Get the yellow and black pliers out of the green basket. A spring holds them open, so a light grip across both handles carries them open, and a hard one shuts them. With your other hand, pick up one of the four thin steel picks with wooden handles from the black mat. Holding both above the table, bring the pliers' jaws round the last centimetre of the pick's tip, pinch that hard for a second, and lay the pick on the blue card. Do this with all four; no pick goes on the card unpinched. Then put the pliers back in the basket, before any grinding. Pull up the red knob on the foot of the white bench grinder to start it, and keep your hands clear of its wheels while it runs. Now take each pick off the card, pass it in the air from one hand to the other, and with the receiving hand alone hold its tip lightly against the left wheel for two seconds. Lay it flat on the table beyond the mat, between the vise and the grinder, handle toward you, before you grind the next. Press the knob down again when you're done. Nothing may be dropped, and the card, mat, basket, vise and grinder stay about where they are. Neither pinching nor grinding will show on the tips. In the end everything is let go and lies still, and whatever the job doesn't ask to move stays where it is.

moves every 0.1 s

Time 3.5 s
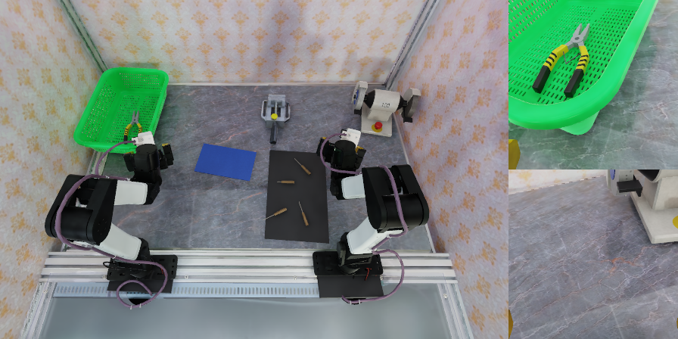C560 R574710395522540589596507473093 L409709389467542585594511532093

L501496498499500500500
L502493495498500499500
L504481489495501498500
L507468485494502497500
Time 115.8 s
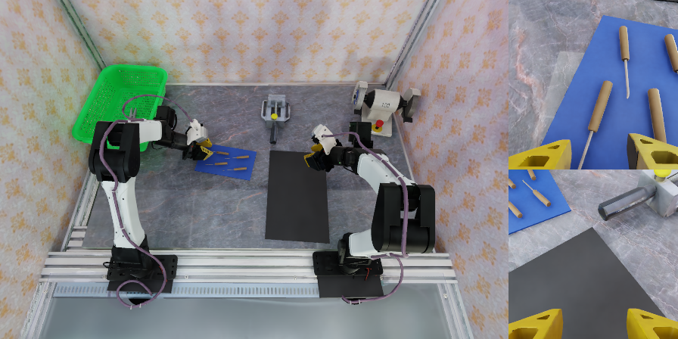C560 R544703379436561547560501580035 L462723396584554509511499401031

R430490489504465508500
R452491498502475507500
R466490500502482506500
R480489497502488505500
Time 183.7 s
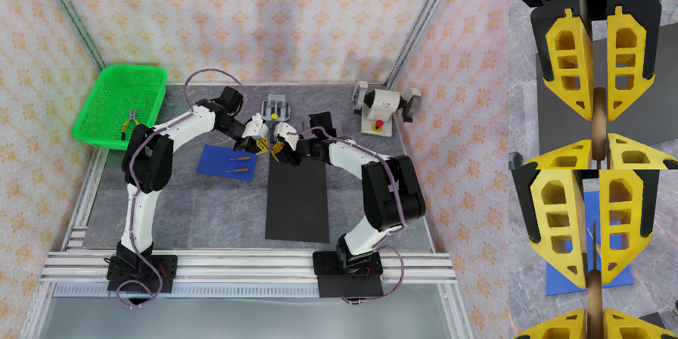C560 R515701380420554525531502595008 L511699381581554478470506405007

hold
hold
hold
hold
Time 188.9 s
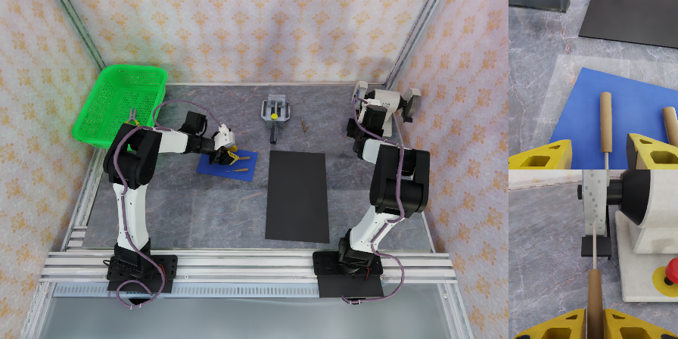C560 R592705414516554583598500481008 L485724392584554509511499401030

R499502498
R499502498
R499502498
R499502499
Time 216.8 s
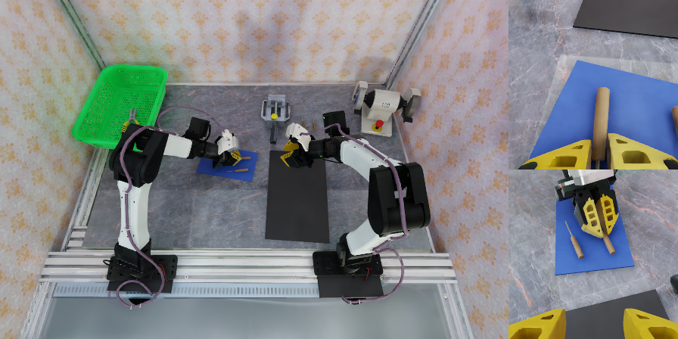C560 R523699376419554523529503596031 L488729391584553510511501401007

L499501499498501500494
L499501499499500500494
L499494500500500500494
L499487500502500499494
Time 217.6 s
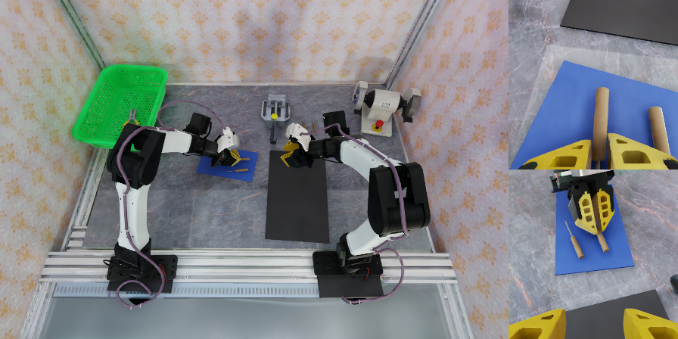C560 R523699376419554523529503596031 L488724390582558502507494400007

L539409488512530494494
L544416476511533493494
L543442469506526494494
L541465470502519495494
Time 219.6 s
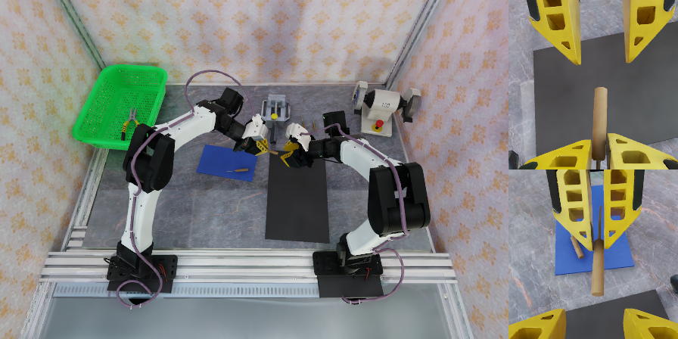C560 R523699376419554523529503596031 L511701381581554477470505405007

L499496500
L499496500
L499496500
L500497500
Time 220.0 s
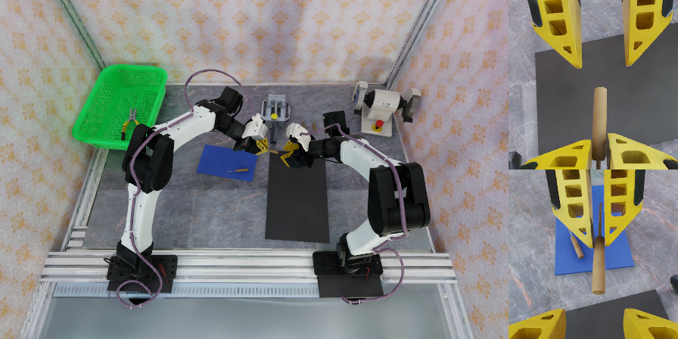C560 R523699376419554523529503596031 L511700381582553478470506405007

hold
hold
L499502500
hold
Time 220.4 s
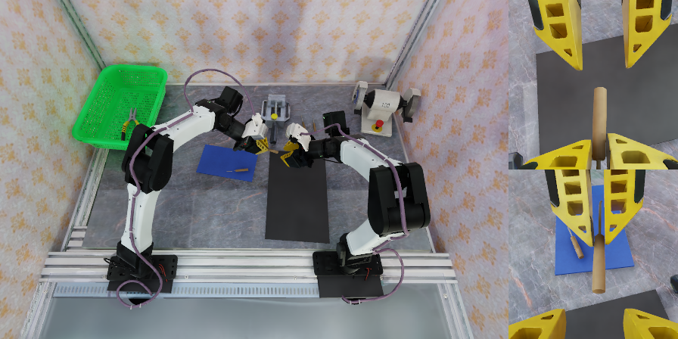C560 R523699376419554523529503596031 L511699381582553478471506405007

hold
hold
hold
hold
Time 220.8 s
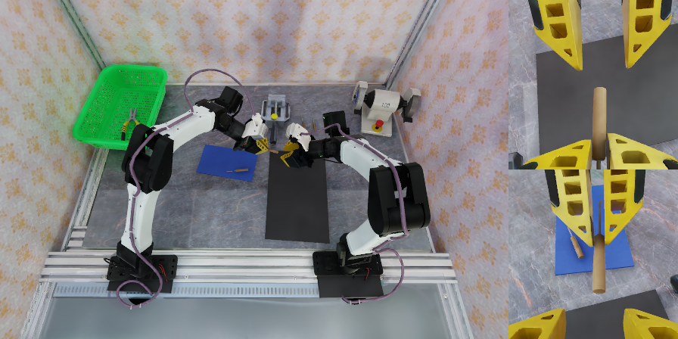C560 R523699376419554523529503596031 L511699381582553478471506405007

hold
hold
hold
hold
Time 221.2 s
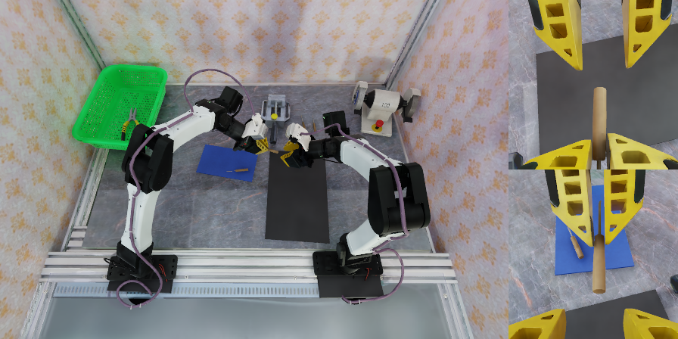C560 R523699376419554523529503596031 L511699381582553478471506405007

hold
hold
hold
hold
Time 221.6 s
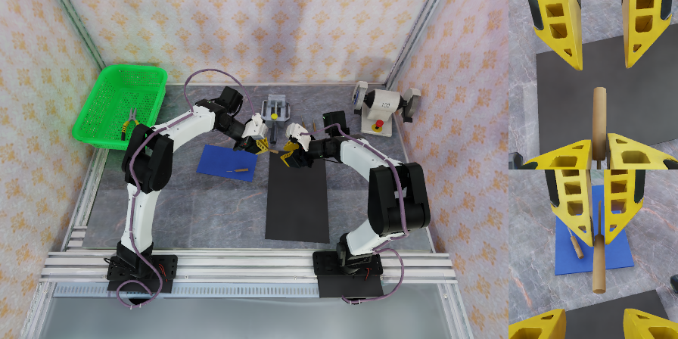C560 R523699376419554523529503596031 L511699381582553478471506405007

hold
hold
hold
hold
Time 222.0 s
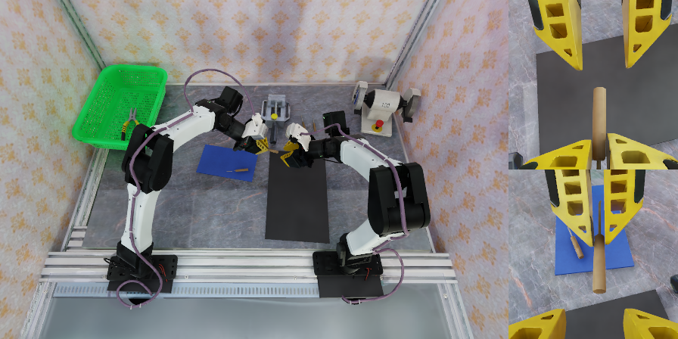C560 R523699376419554523529503596031 L511699381582553478471506405007

R494502502500501499500
R488503504500502499500
R483505507
R480506508
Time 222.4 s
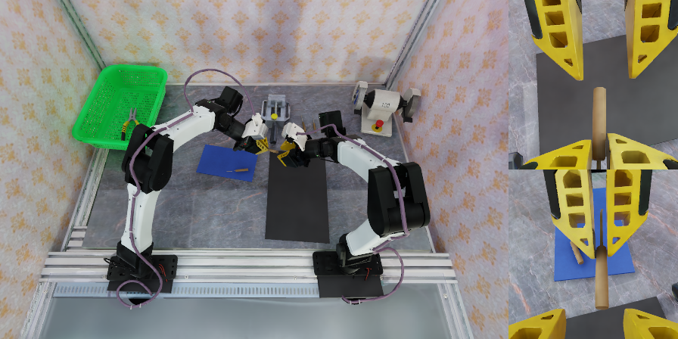C560 R519699377419554523529502596031 L511699381582553478471506405007

R482508509499503500500
R485511510498504499500
R490512509498503499500
R495511507498503499500
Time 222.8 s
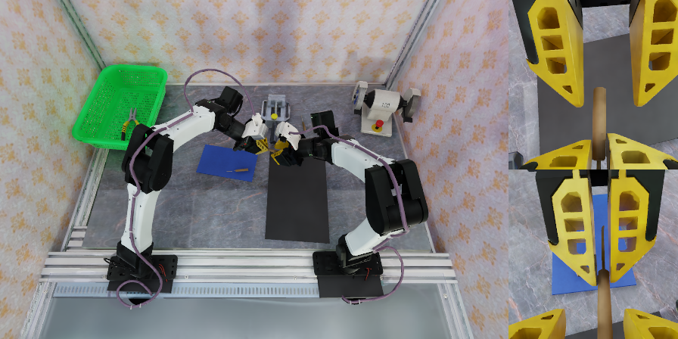C560 R515699378420554525530501595031 L511699381582554478471506405007

R498509506
R498508505
R498509503
R498509503
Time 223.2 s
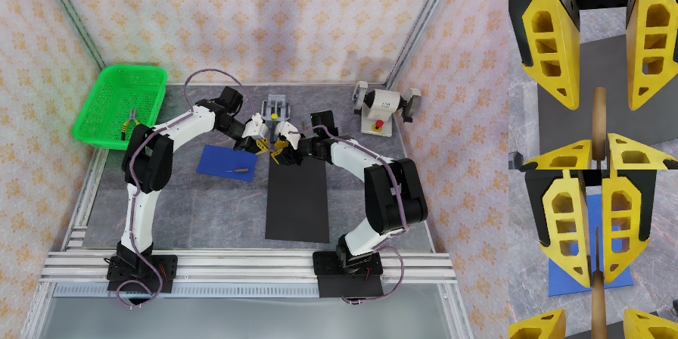C560 R515699379420554526531502595031 L511699381582554478471506405007

R498508502
R499505501
R499502500
hold
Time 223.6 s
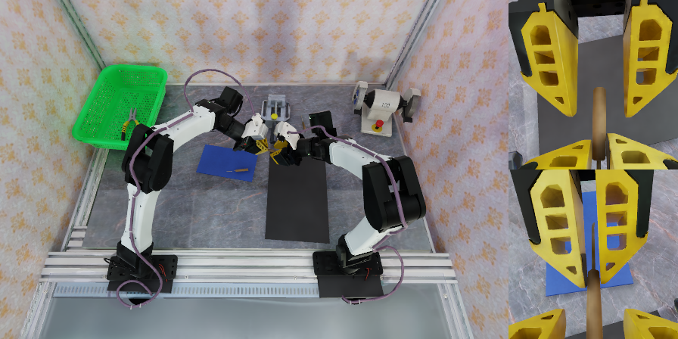C560 R515701380420555526532502595031 L511700381581554478471506405007

hold
R500501499500500500469
R501501499500500500469
R501501499500500500488
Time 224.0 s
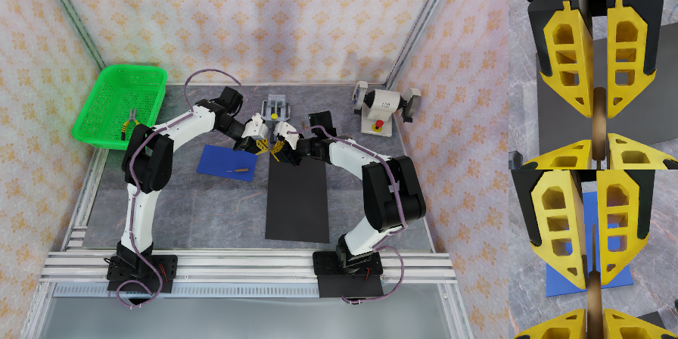C560 R515701380420555526532502595008 L511700381581554478471506405007

R501501499500500500493
R501502499500500500493
R501501499500500500493
R501501500
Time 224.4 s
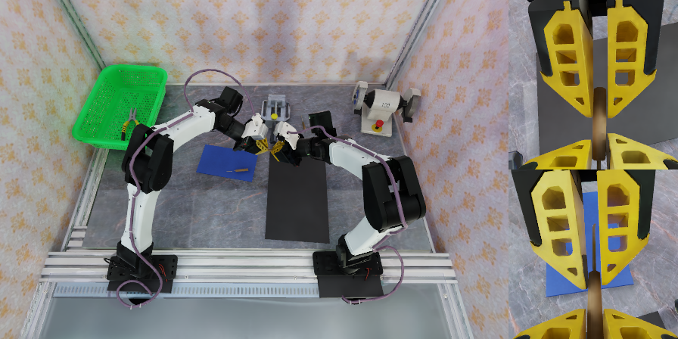C560 R515701380420555526532502595008 L511700381581554478471506405007

R501501500
R501501499
hold
hold
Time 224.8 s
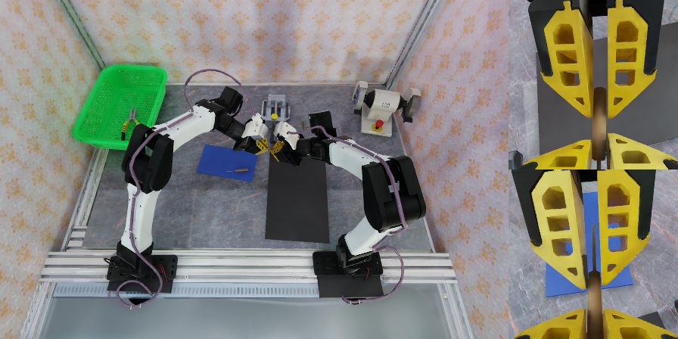C560 R515701380420555526532502595008 L511700381581554478471506405007

hold
hold
L500500500500500500525
L500500500500500500525
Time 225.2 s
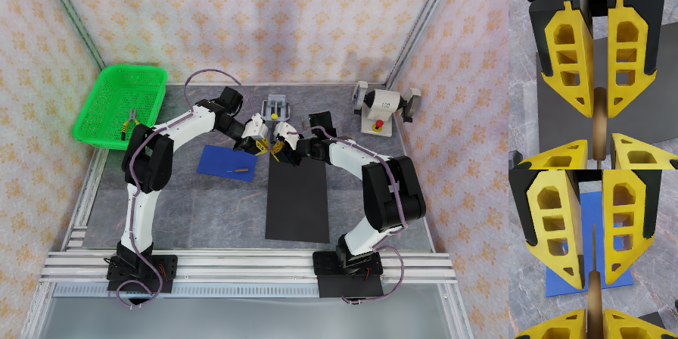C560 R515701380420555526532502595008 L511700381581554478471506405020

L500499500500500500519
hold
hold
hold
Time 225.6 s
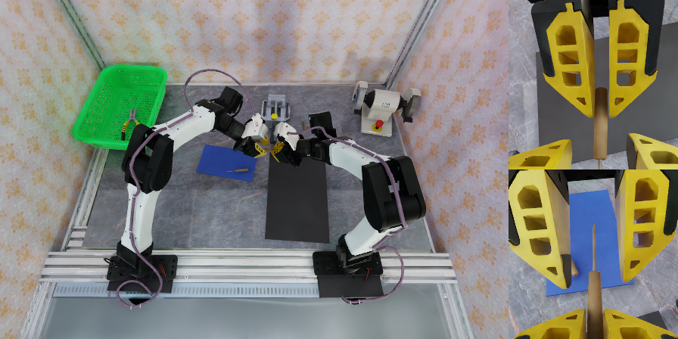C560 R515701379420555526532502595008 L511700381581554478471506405030

hold
hold
L494496502
L489492503
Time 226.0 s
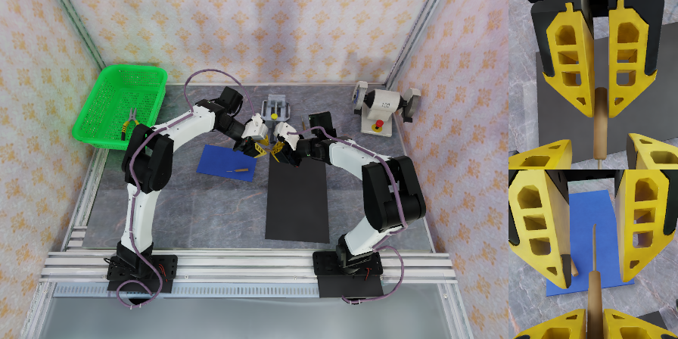C560 R515701379420555526532502595008 L511700381581554478471505405030

R507499498 L474492504500497500500
R514499496 L460491507500493499500
R533497493499503500493 L453509503499485499500
R551494491500506500493 L454528498498480499500
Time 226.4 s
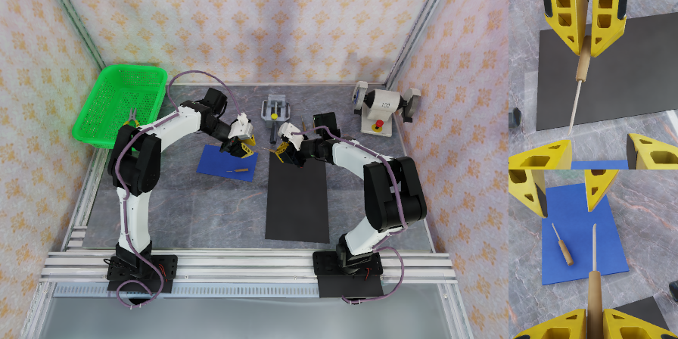C560 R521703380422556528536503593008 L498701380582555484480501402030

R561489500501517501493 L461545496498477498500
R561487510502526502493 L467549504501475498500
R558488519501532502493 L473541514505478498500
R560489529502538501493 L479531521508482497500
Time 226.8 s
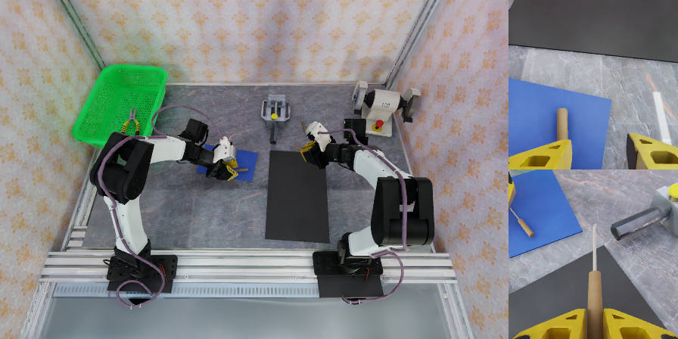C560 R541701382433557547560504580008 L485720373582556495501491400030

R563487538503542500493 L488516525510488497500
R565486541504544499493 L493510522509492497500
R568484542505546499493 L496506517507495498500
R571483542506547499493 L497507512504496499500
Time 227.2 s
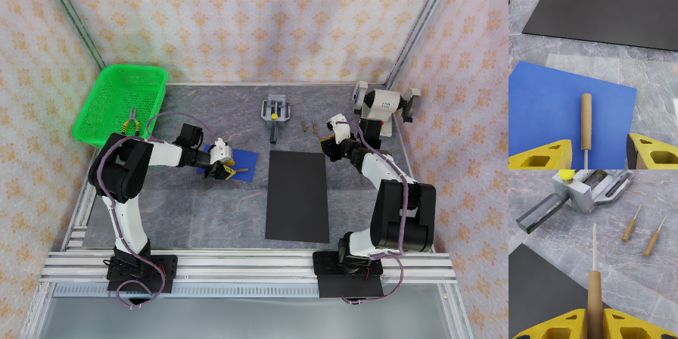C560 R559701391458560569587504549008 L483722376584554505507497400030

R573483542506548498493 L497508509502496500500
R575483543506548498493 L497508508501497501500
R574485544506547498493 L497508508501497501500
R574482545507546497493 L497508507
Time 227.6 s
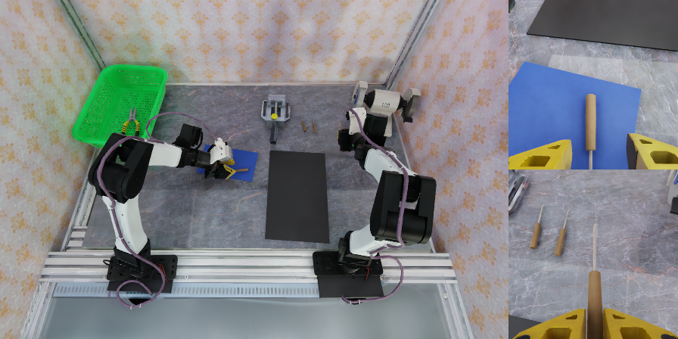C560 R578702400492562578600502509008 L483722377584553506508499400030

R560490542509536497493 L497508507
R546499538509527497493 L498508504
R532502530509517498493 L498507501
R523498525509511498493 L500504500
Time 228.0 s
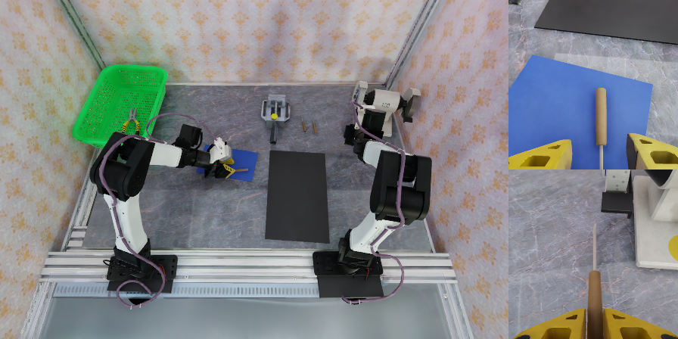C560 R588709407510564576599500487008 L483723379584554508510499401030

R517485522511508498493
R514479520511506498493
R513478517510505498493
R512480516509505498493
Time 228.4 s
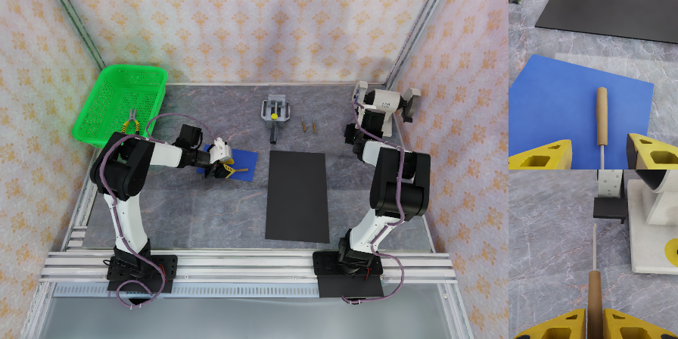C560 R589709409511562577599500485008 L483724379584554508510499401030

R512481515508505498493
R511482514508504498493
R510484512507504498493
R507490507505503499493
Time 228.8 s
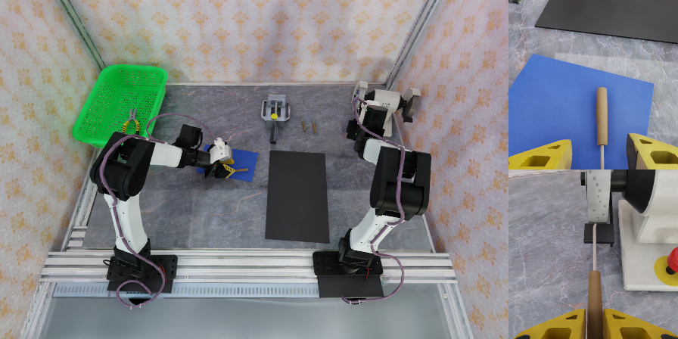C560 R591705412515557581598500482008 L483724379584554508510499401030

R503496504
hold
hold
hold
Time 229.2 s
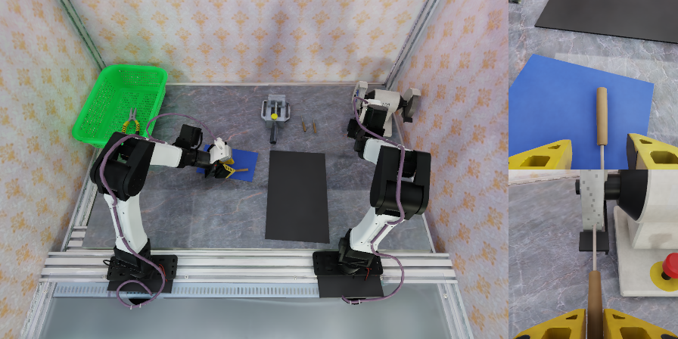C560 R592704412516556581598500481008 L483724379584554508510499401030

hold
hold
hold
hold
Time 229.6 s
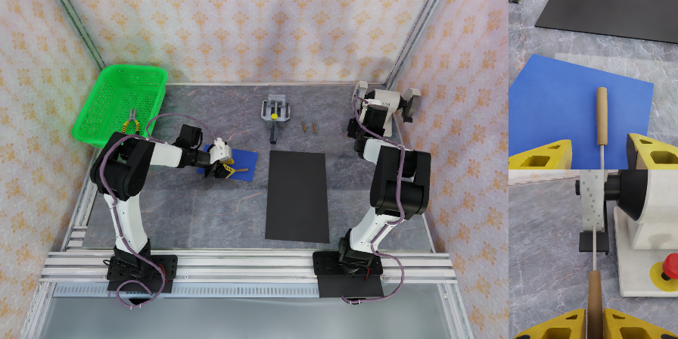C560 R592704413516556581598500481008 L483724379584554508510499401030

hold
hold
hold
hold
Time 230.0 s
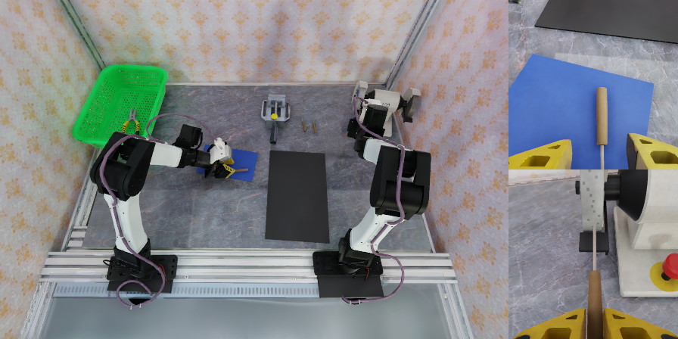C560 R592704413516556581598500481008 L483724379584554508510499401030

hold
hold
hold
hold
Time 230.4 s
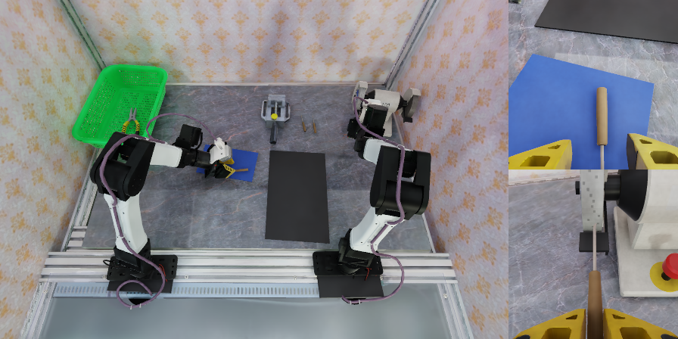C560 R592704413516556581598500481008 L483724379584554508510499401030

hold
hold
hold
hold
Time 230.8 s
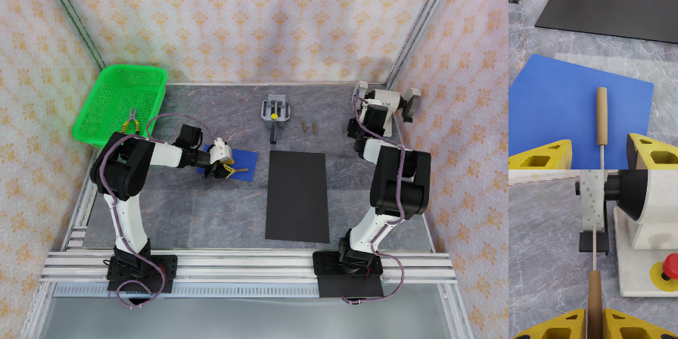C560 R592704413516556581598500481008 L483724379584554508510499401030

hold
hold
hold
hold
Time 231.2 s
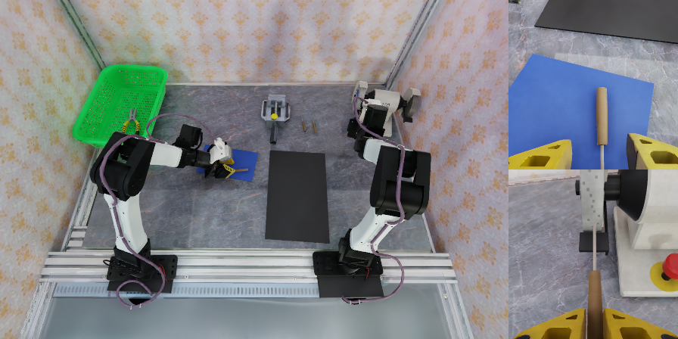C560 R592704413516556581598500481008 L483724379584554508510499401030

hold
hold
hold
R500505500
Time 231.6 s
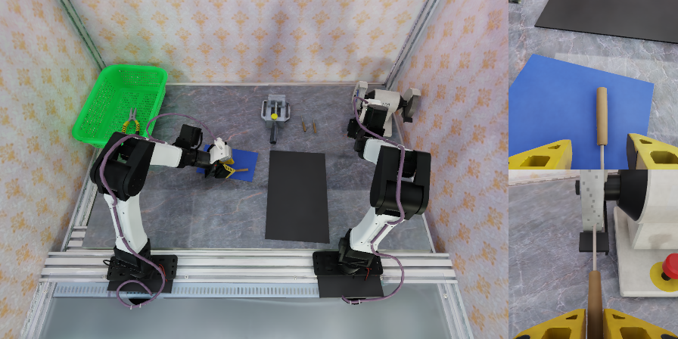C560 R592704413516556581598500481008 L483724379584554508510499401030

R500509502499499500493
R500514503
R501516504498499500493
R501513506
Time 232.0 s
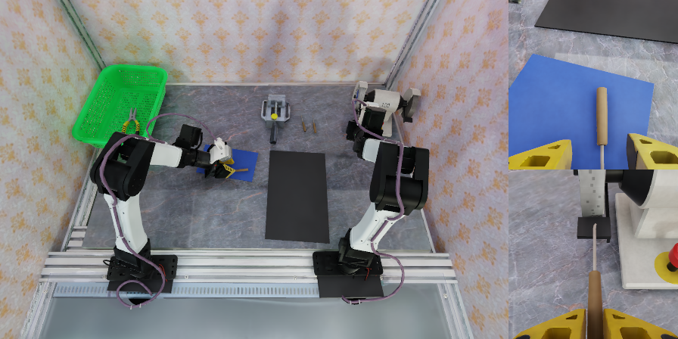C560 R592709413516559579598500481008 L483724379584554508510499401030

R502509506
R502504506
R501503503
R501503501
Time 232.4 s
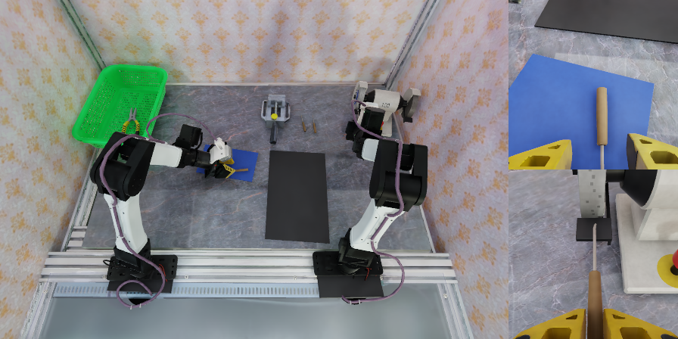C560 R592710414516558580598500480008 L483724379584554508510499401030

R501503501
R501503502
R501503503
R501503503
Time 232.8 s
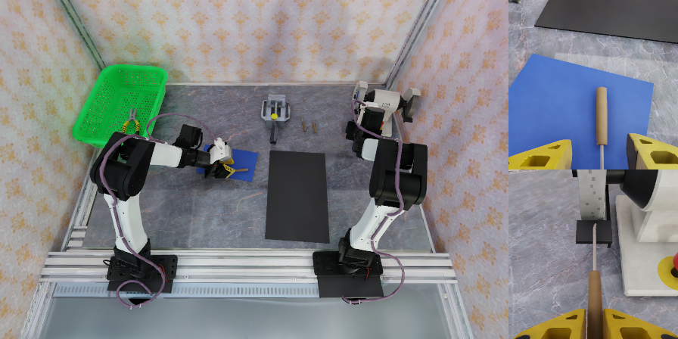C560 R592710415516558580598500480008 L483724379584554508510499401030

R501503503
R501503502
R501503502
R501503502
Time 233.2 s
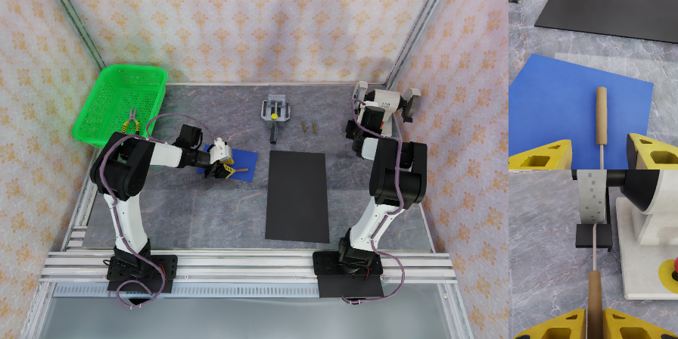C560 R593711416516558580598500480008 L483724379584554508510499401030

R501503502
R501503502
R501503502
R501503502
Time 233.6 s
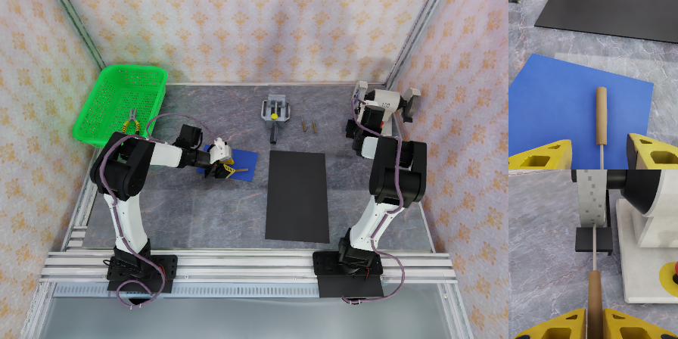C560 R593711416516557580598500480008 L483724379584554508510499401030

R501503502
R501503501
R500503501
R500503501
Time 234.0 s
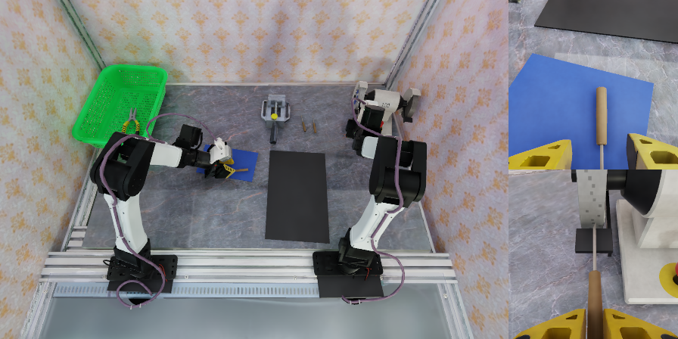C560 R593711417516557580598500480008 L483724379584554508510499401030

R500503501
R500503500
R500503500
R500503500
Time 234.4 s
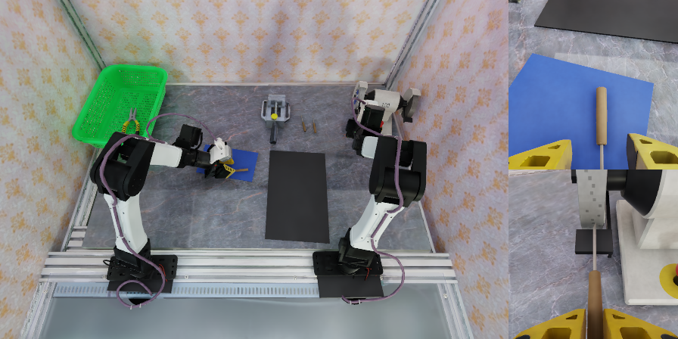C560 R593711417516557580598500480008 L483724379584554508510499401030

R500503500
R500502499
R500502499
R500502499
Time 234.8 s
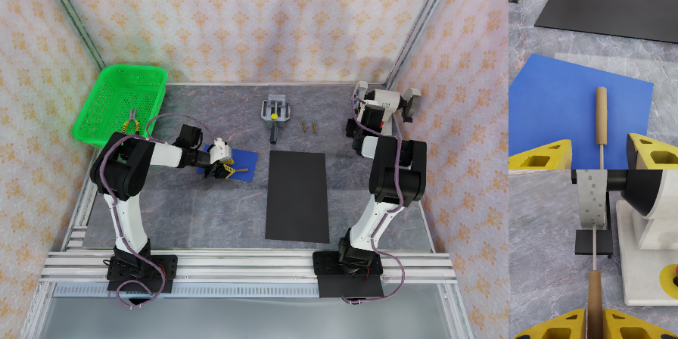C560 R593711417516557580598499481008 L483724379584554508510499401030

R500502499
R500502499
R500502499
R500502499
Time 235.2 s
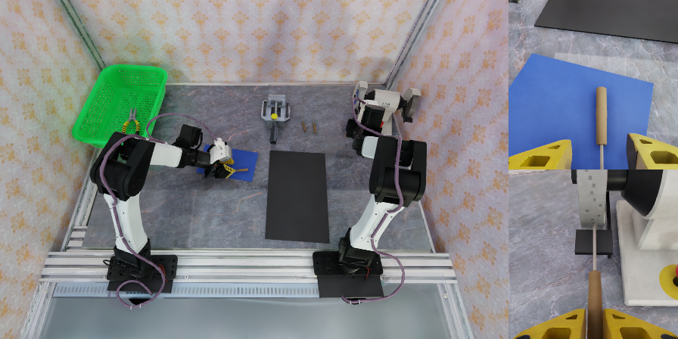C560 R593711417516557580598499481008 L483724379584554508510499401030

R500502499
R500502499
R500502499
R500502499
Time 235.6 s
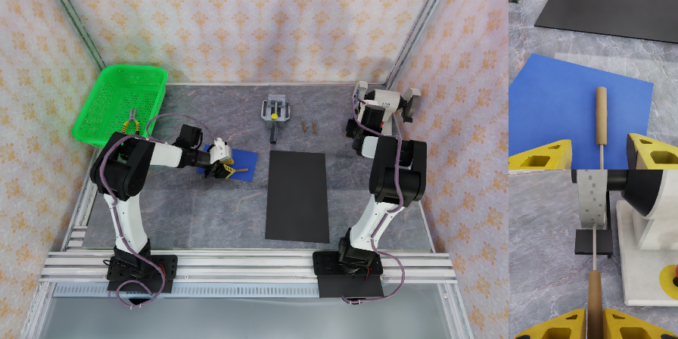C560 R593711417516557580598499481008 L483724379584554508510499401030

R500502499
R500502499
R500502499
R500502499
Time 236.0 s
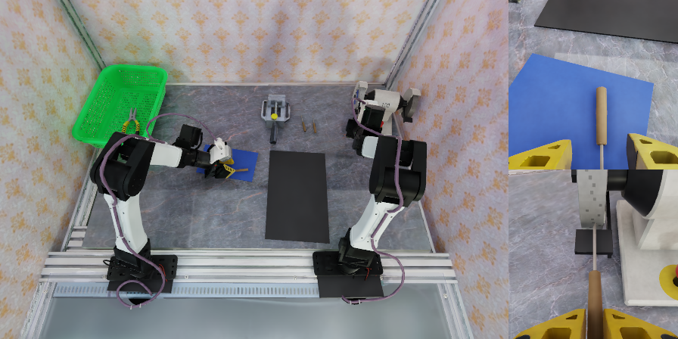C560 R593711417516557580598499481008 L483724379584554508510499401030

R500502499
R500502499
R500502499
R500502499
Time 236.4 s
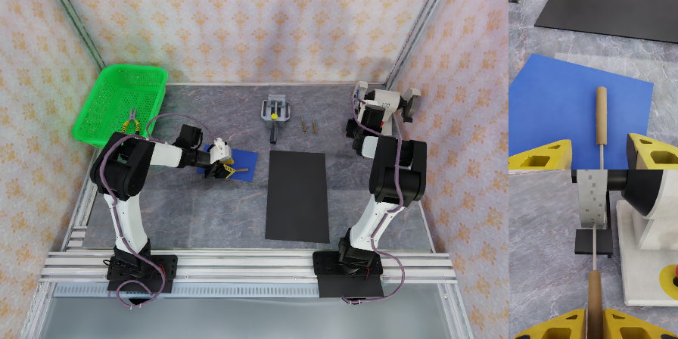C560 R593711417516557580598499481008 L483724379584554508510499401030

R500502499
R500502499
hold
R499502499
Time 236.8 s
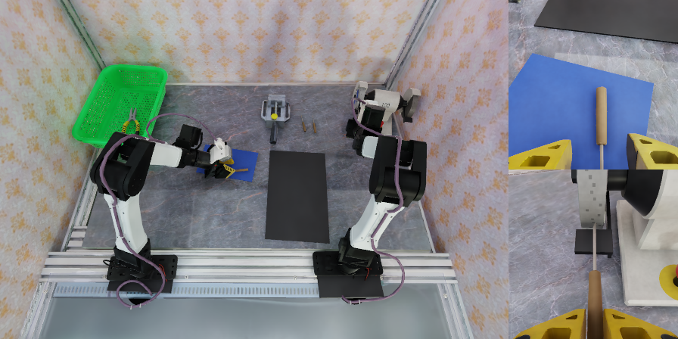C560 R593711417516558580598499481008 L483724379584554508510499401030

hold
R500502499
R500502499
hold
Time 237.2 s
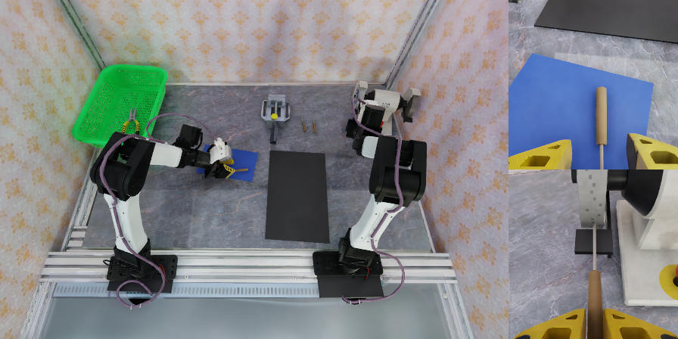C560 R593711417516558580598499481008 L483724379584554508510499401030

R498500491
R497498484
R488496471500499500493
R479493458500498500493
R460497471499493501493
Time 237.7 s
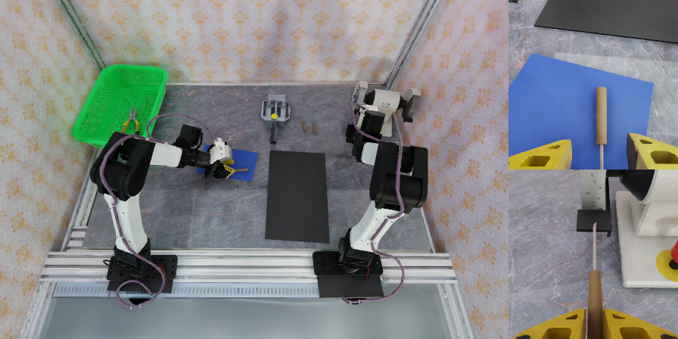C560 R591711411515557581598499482008 L483724379584554508510499401030

R446502492500489501493
R437506512501486500493
R438511518502487500493
R455515525503491500493
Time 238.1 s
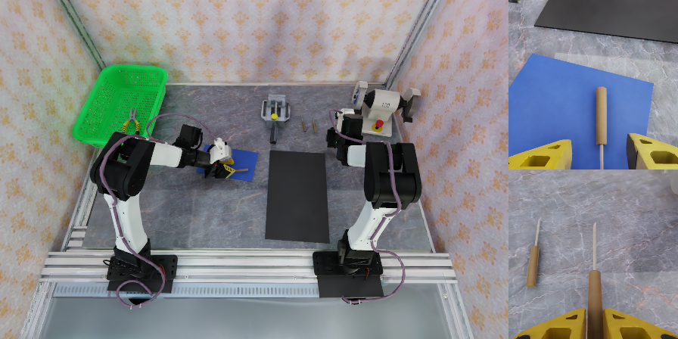C560 R572717412502561579600499499008 L483724379584554508510499401030

R467511531505494501493
R482508534507498501493
R490508533508500501493
R494507524507501501493
